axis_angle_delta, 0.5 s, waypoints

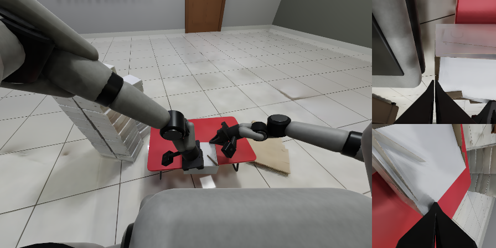R 411 -57 80, 14 72 -68, 34 61 72, 0. L 299 8 75, -2 -35 -94, 100 0 -2, 1. Base. Camera 63 60 542, 70 -1 -71, -1 -100 0

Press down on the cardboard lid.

right position: 1.2 -0.1 0.0; rotation: 0.00 1.00 -0.06 6.2
left position: 0.0 0.0 0.0; rotation: 0.72 0.07 0.69 0.1; gripper: 0.0
base: 0.0 0.0 0.0
